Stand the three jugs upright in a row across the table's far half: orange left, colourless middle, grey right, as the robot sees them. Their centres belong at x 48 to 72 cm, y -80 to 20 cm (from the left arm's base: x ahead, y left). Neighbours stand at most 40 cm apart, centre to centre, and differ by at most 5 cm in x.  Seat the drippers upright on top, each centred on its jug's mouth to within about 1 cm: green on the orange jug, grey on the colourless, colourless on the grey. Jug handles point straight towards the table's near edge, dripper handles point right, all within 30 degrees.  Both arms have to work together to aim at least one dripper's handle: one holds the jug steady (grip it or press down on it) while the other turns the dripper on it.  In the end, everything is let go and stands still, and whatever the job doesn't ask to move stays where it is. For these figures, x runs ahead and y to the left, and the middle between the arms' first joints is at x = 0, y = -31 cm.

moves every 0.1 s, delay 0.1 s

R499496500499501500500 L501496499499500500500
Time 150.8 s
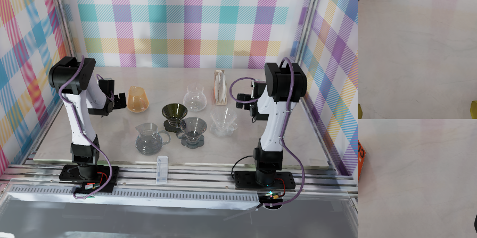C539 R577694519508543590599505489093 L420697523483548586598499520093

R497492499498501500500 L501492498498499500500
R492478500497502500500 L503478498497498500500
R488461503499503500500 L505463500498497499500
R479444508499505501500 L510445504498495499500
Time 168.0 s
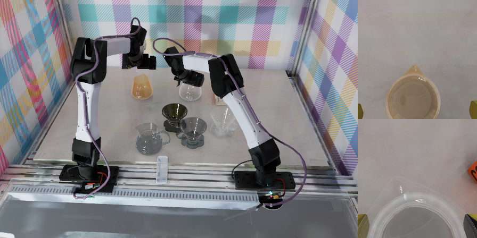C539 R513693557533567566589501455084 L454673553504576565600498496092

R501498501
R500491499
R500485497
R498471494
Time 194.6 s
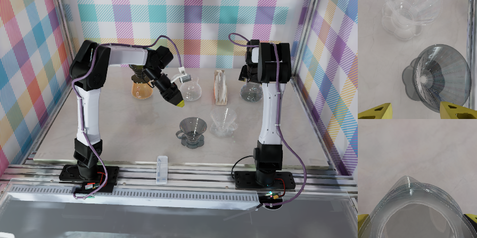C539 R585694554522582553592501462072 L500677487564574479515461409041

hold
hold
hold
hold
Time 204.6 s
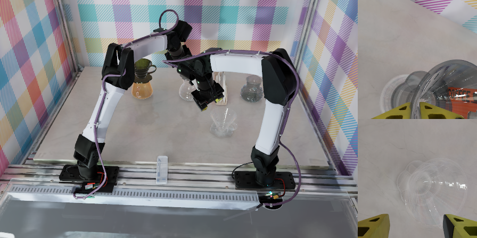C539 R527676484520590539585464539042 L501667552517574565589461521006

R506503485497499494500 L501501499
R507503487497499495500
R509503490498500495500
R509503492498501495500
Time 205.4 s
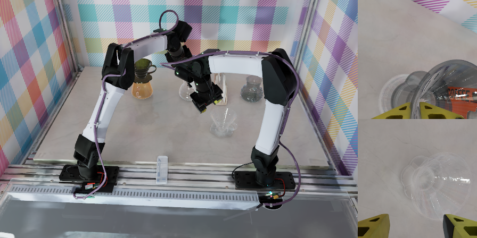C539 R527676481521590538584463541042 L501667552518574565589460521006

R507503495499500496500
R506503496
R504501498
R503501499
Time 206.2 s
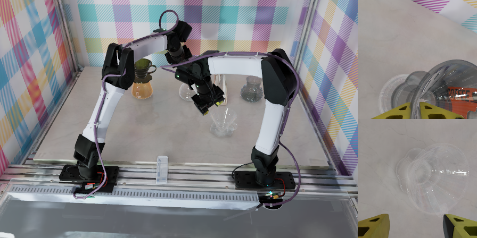C539 R529677480525590537582460541042 L501667552518574565589460521006

R499504503 L500503500
R499509505501499502500 L500506500
R499520510 L500509500
R497528516502498503500 L500512500
R496531520503498504500 L500512500
R497534523503498504500 L500509501
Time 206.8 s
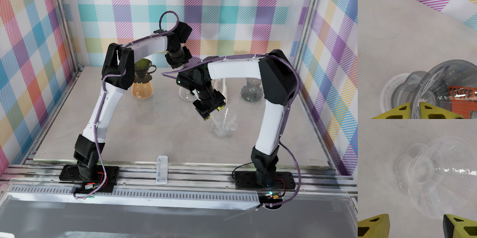C539 R531684480526590536582460542042 L501670552517575564590462522006

R497531521502498504500 L501504502
R497527519502497503500 L500503501
R495519516502497503500 L500503501501500499537
R494515514502497503500 L499503501501500499537
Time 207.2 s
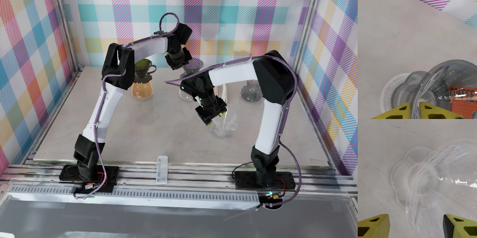C539 R533693483526589537582459541042 L501670552517574565589461521017

R494511512501498503500 L499502499501500500524
R495508510501498502500 L499498499
R495506508 L498489497
R495505507 L495482496
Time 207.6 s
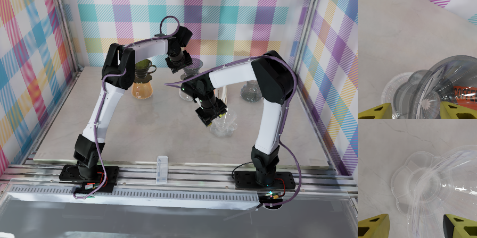C539 R533694484525589538582460542042 L501673552517575564590461521041

R496505507 L491471491
R496505506 L487459487501502500500
R497504505499499502460 L486457488502509500500
R497503503499499502460 L487461491503517500500
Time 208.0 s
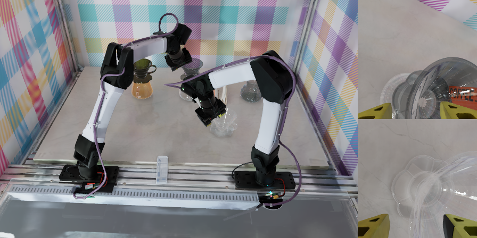C539 R532695485524589538581460542019 L500666551519573566589459519041

R498502501499500501481 L488471495504522500500
R498502500 L490484498504525501500
R498495499 L496490500505528501500
R499489498499499501500 L502490501506530500500
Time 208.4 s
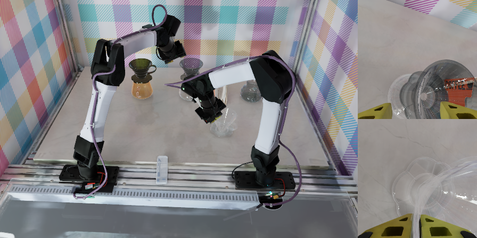C539 R532695485524589538581460543004 L495661551529572564591459504041

R503476498499496501497 L503485500507531499500
R506463499499493501497 L503481499508531498500
R518455499500489501497 L503480498508528497500
R529451500501485501497 L503480497507526497500
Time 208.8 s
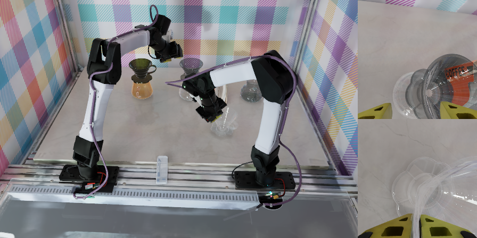C539 R533692486522590537580461546004 L493661553543570556590460481041

R535456499501484500497 L504481496506523497500
R539466498500481498497 L505482497506521497500
R541476497499479497497 L505482498505518498500
R542482497498478496497 L504485498504517498500
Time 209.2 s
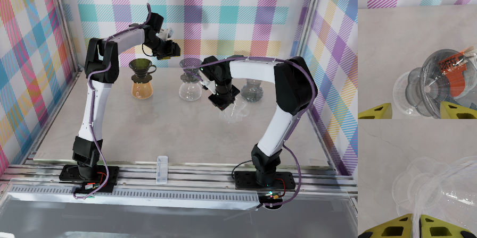C539 R546680488515590542574462556004 L492658554556566551583460461041

R538482504499478497497 L503492498502514499500
R533482510500477498497 L502503497499511500500
R531482515501477499497 L502509496497509501500
R516483513503481500497 L503511497496508501500
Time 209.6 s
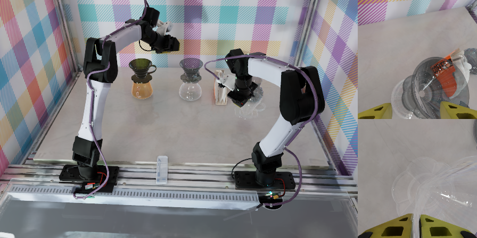C539 R562678490512591539564463567004 L492653554561562549579462451041

R513478519505481501497 L503510497496506500500
R513473527507481502497 L502510497496505500500
R522470535508482503497 L501510497496504500500
R515474529508486502497 L501509498496503500500
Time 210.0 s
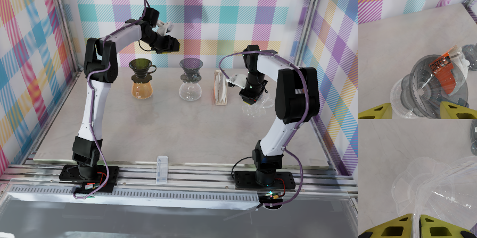C539 R569676493507592538556465575004 L493654554562563547577461449041

R511476529507484502497 L501506499497502500500
R512475531507483502497 L501502499
R520473537507483502497
R515476527506487501497 L500498500
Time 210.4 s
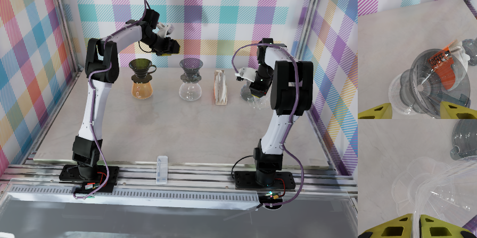C539 R576674502502592539549465580004 L493656553563564543576460449041

R512477526506486501497
R513477528505486501497
R516476531504486502497 L499498501
R513480523504489502497 L499498501
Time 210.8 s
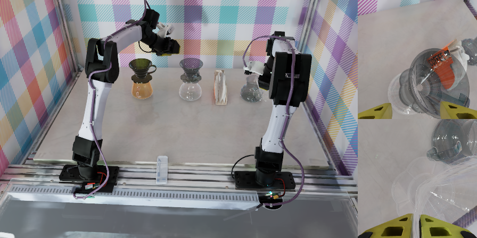C539 R584671511498591541541463584004 L493656553564564543576459449041

R507481517503489502497
R503482513503490502497
R504482515503491502497
R505483513503493502497
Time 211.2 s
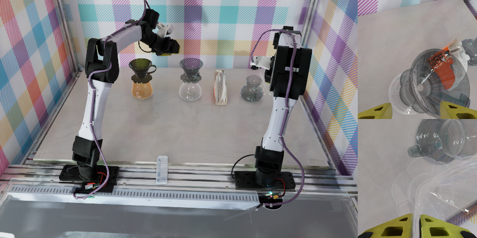C539 R590669518495591542533462586004 L493656553563564543576459449041

R502484511502493502497
R498485507502495503497
R497485505503495503497
R498486505503496503497
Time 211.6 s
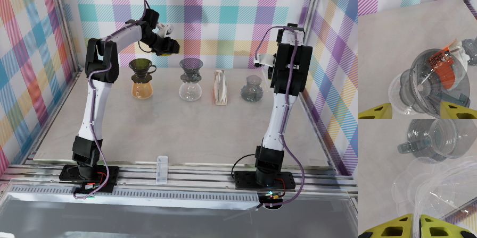C539 R592668520494591541530462588004 L493656553563564543576459449041

R499485507503496503497
R500485509503497502497
R499485508503497502497
R498485505503497502497
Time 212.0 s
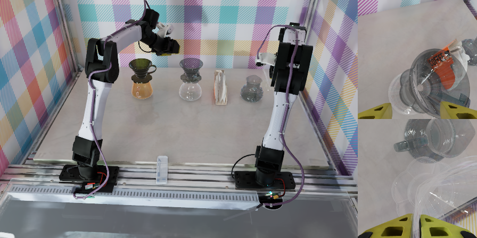C539 R594667522493591541529462588004 L493656553563564543576459449041

R496486503503498503497
R495486502502498503497
R494487502502498503497
R494487502503498503497
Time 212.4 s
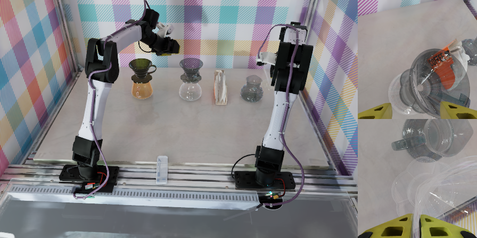C539 R594667523492591541528462588004 L493656553563564543576459449041

R494487502503498503497
R495488502503499502497
R497491501
R498495500
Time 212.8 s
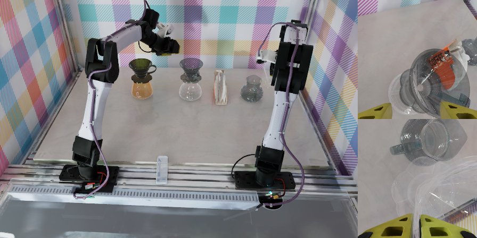C539 R593665523490590543528461588004 L493656553563564543576459449041

R499497499
R499497499
R500497499
R500497500
R500497500
R500497500
R500497500
R500497499
R500497500
R500497500
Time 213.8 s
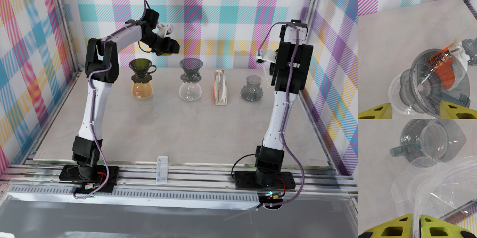C539 R593664523489590543528461588004 L493656553563564543576459449041

hold
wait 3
R496499505500499500497 L503502504
R492498509499498500497 L507505507
R485497520499496500497 L513512515500498500500
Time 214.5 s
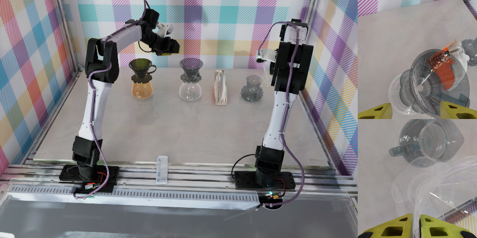C539 R593662524490589545527459587004 L493654554564563544575460448041

R476500529498493500497 L519524521
R472511534496492501497 L520536520497498502500
R475521530493493501497 L520539515496498502500
R480523524493495501497 L519533508497498501500
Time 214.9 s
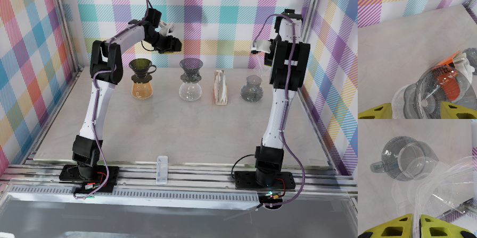C539 R586657533487587548520455587004 L495658560563563545576460449041

R485521518493497501497 L518521506
R489524513494498501497 L515516506
R492527510494499501497 L513518505
R494531508494499500497 L512522504
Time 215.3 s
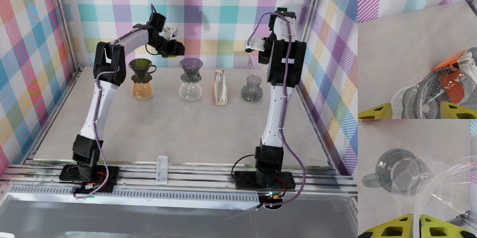C539 R582658538485587546516456588004 L498661561563563546576460449041

R495532509495499500497 L512527502
R495531509495499500497 L511530500496500502500
R496533508495500500497 L511532499496500502500
R497535507495500500497 L510533499495500502500
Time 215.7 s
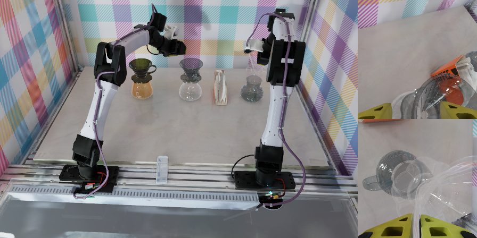C539 R581659538484588545515457589004 L500661562564561547576461449041

R497537506495500500497 L510533499496499502500
R498533506495500500497 L509532499496499502500
R498527507496500500497 L508530498495499502500
R498523508 L508527498496499502500
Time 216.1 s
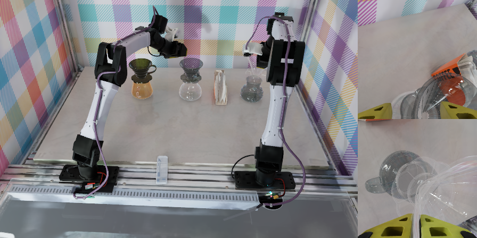C539 R581663538484588544515458590004 L501663562564561547576460448041

R498523507497500500497 L507525499496499502500
R498523507497500500497 L507526499496500502500
R497524507497500500497 L507526498496500502500
R498522505496500500497 L506524498496500502500
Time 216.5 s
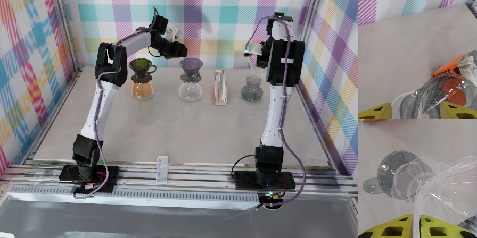C539 R581664539484588544515458589004 L501665562563562547576460449041

R499517503497500500497 L503516498497500502500
R501508501 L501506500
L499499500500499500460
R501498499 L499497500500499500460
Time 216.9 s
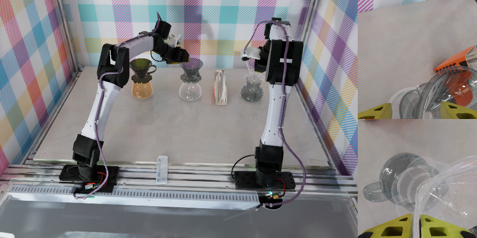C539 R580670540484590541515461591004 L503670561562564545577460450018

R500497499 L499497500500500500482
R500498499 L498499499500500500494
R500498498 L498499499500500501494
R500497498 L498499499500500501494
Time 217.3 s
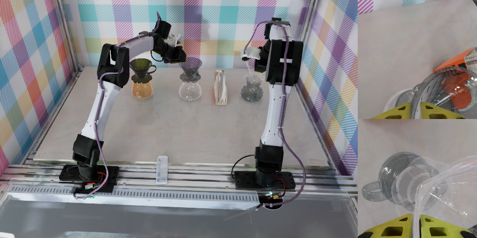C539 R580670540484590541515461591004 L503670562563564545577460450007

R500497499 L498499499
R500497499 L498499499
R500497499 L498499499
R500497499 L498499499
R500497499 L498499499
R500497499 L498499499
R500497499 L498499499
R500497499 L498499499
R500497499 L498499499
R500498499 L498499499
R500498499 L498499499
R500498499
R500498499
R500498499
R500498499
R500498499
R500498500
R500498500
R500498500
R500498500
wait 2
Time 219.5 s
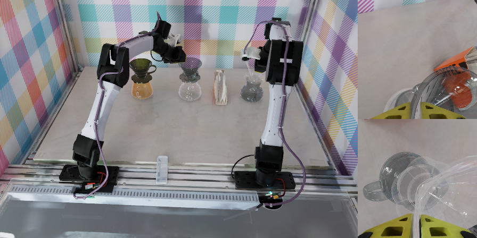C539 R580669540484590541515461591004 L503670561562564545577460450007

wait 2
R500503501
R500507501
R500510501
R500513501
R500512502
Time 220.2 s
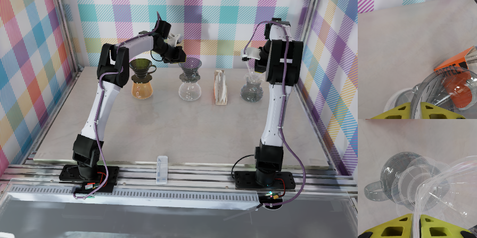C539 R580670539484590541515462591004 L503670561562564545577460450007

R501508504
R500505504
R501505504
R500505503501500500539
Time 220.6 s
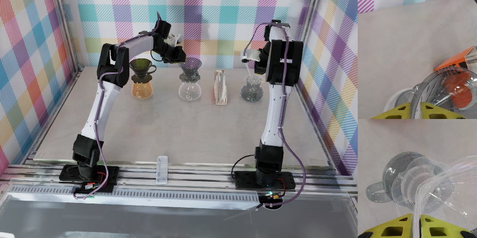C539 R580671539484590540515462591004 L503670561562564545577460450007

R500505503501500500539
R500505502500500500525
R500505501
R500504500
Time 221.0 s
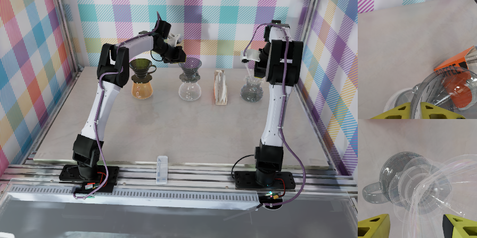C539 R580672540484589542515460590042 L503670561562564545577460450007

R500504500
R500504499
R500504499
R499498496
R499493493
R498479486499501501500
R496466480500503502500
R486461473503507507500
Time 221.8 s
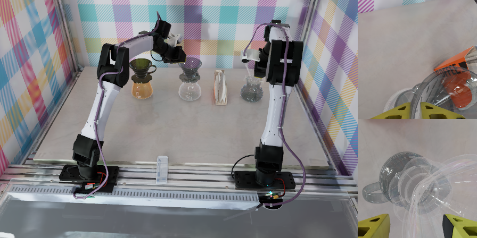C539 R580671539484589542515461591042 L503670561562564545577460450007

R476460470507511511500
R474472473507511512500
R467483477508512515500
R465489483509514517500
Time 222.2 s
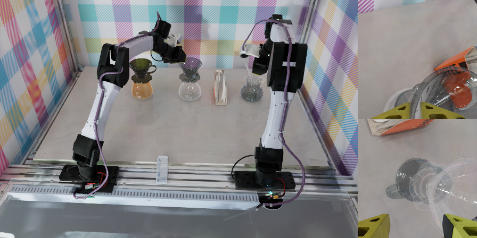C539 R575661528482586547526458587042 L503670561562564545577460450007

R471492488508512515500
R468487491511514516508
R466486493513516518508
R473489496510513514500
